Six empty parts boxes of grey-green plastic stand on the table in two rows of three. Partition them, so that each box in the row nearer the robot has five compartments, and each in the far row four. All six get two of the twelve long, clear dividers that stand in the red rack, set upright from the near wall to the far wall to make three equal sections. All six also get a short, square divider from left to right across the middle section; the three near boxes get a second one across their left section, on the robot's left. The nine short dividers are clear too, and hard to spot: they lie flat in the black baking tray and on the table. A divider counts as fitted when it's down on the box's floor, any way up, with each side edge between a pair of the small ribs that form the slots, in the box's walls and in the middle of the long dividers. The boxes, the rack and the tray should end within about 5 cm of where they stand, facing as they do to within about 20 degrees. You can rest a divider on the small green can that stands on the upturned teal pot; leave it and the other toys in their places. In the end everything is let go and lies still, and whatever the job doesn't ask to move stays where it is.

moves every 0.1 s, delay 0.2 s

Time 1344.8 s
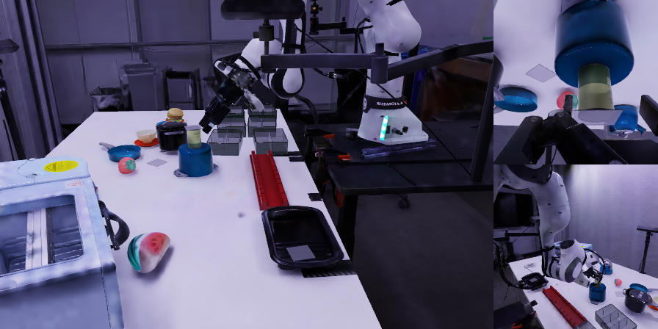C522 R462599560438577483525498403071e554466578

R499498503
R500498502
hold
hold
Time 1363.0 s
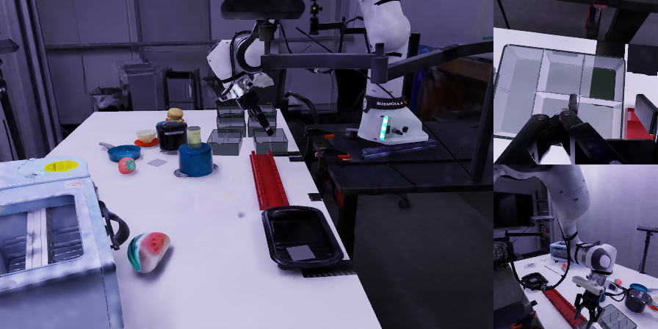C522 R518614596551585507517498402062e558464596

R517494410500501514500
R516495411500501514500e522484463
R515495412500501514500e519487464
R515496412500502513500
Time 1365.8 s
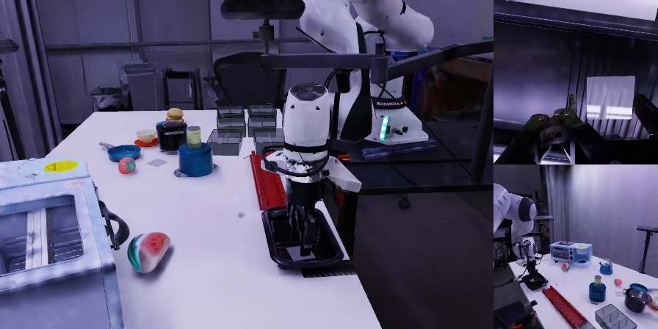C522 R526629443500600502521502402062e558491528

R503497496498501502500
R503497498
R503498500
R502498502
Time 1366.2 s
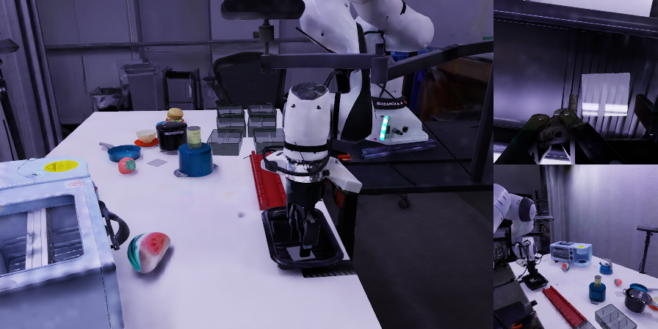C522 R526629441499600501520501402062e558491528

R501499504
R501498504
R500498504
R500497503
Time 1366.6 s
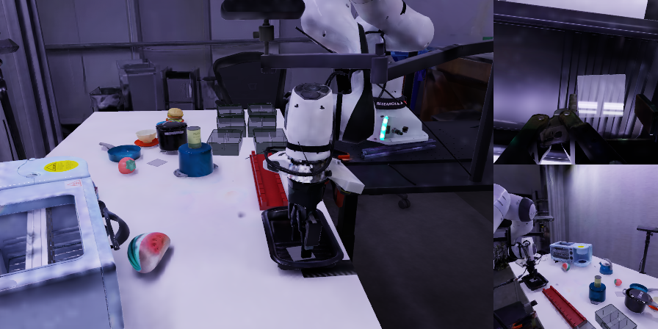C522 R526629441498600500520500402062e558491528

R500497502
R500497501
R500498501
hold
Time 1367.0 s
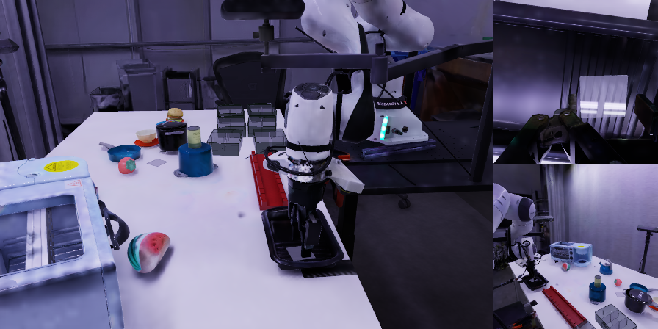C522 R526629441498600500520500402062e559491528

hold
hold
hold
R500503498499498500500
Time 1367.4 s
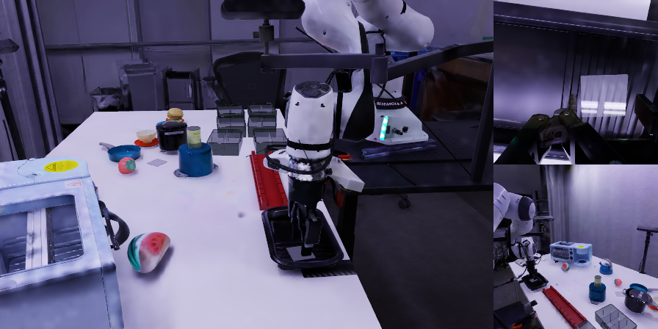C522 R526628442498600500520500402062e559490528

R500506497499497500500
R500506497499497500500
R500509498499497500500
R499511498
R499511498
R499512497
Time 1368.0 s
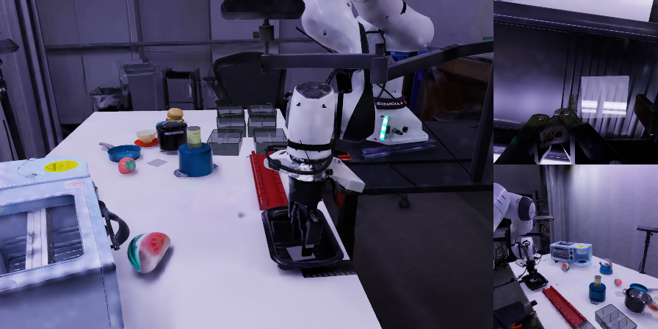C522 R526629442497600500521500402062e559490528

R500512497500498499500
R500511496
R500510496
R499509495
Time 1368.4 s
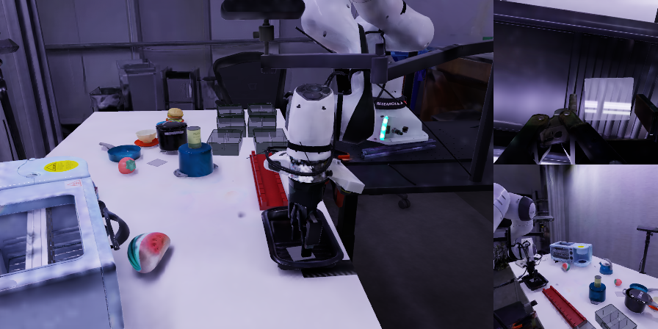C522 R527630443497600500521501402062e559490528

R499508495
R499508495
R499508495
R498508494
R498506494
R498504494
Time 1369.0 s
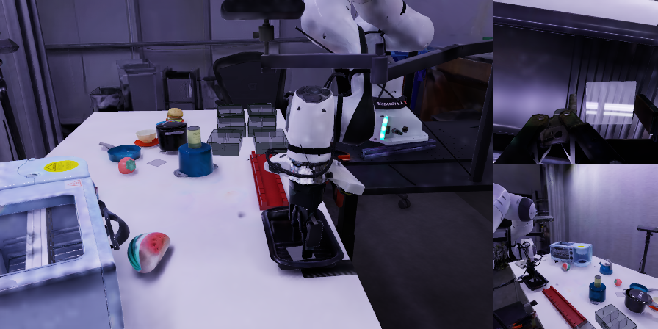C522 R527631443498600500522501402062e558491528

R499501496
R500499497
R501499499
R501499500
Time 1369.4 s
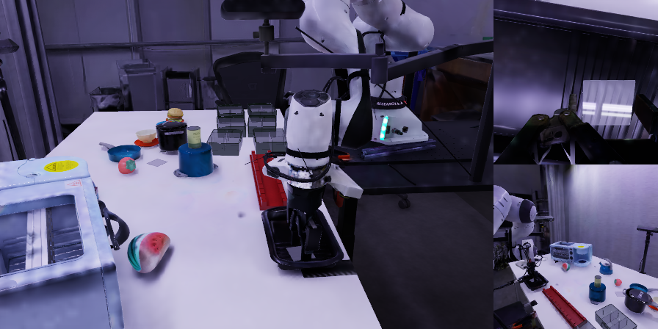C522 R526633442498600500523500403062e558493527

hold
hold
R501499501500500500473
R501499501500500500473
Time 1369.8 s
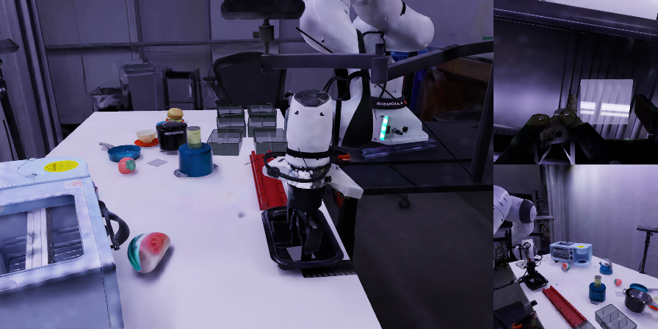C522 R526633441498600500523500403062e558493527

R501499501500500500476
R502501502501500500485
R502501503501500500487
R502501503501500500487
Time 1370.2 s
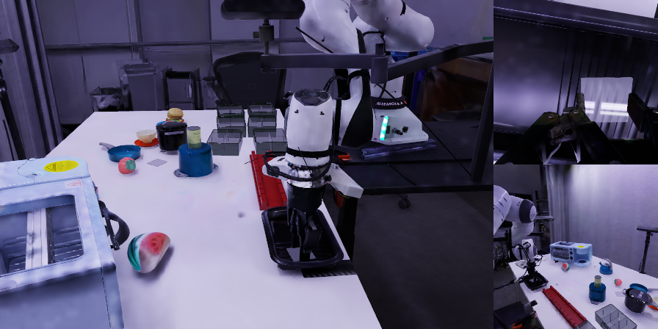C522 R526632441497600499523500403048e558493527

R502501503501500500487
R501501503
R501501503
R501501503
R501501503
R501501503
R501501503
R501501503
R501501503
R501501503
R501501503
R501501503
R501501503
R501496503
R501492503
R501483503
R501475503
R500462508
R499451512
R497447530
R495448546
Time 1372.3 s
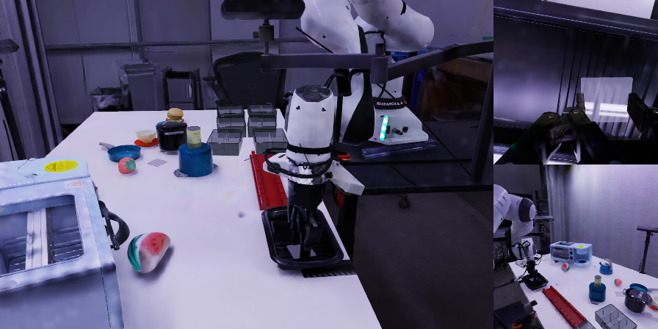C522 R526629441497600500524501403048e558490528

R492455568
R490462582
R484466589
R479468590497500498490
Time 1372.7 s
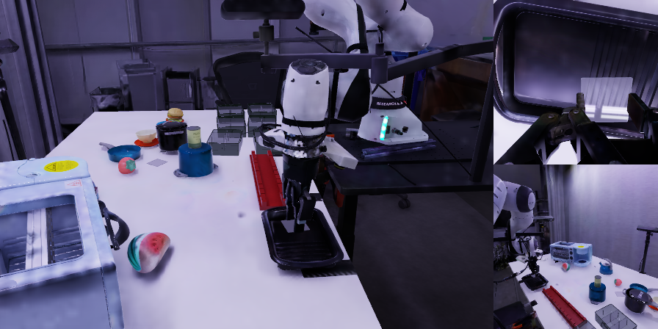C522 R522618452496600502523502403048e560480536

R472467586497500499490
R467466583497500499490
R462466578497500500490
R459466574497500500490
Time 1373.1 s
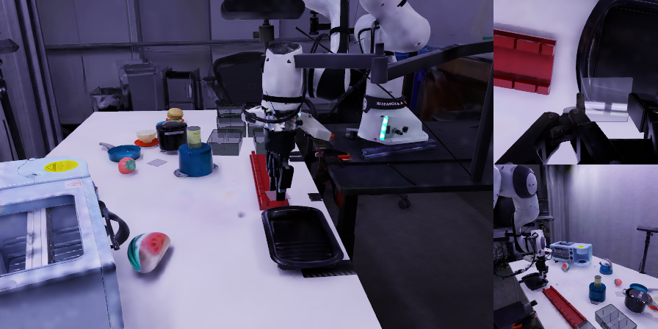C522 R514612478498600503523503403048e560469550

R456467570497500500490
R454468568497500500490
R452469567
R451469567
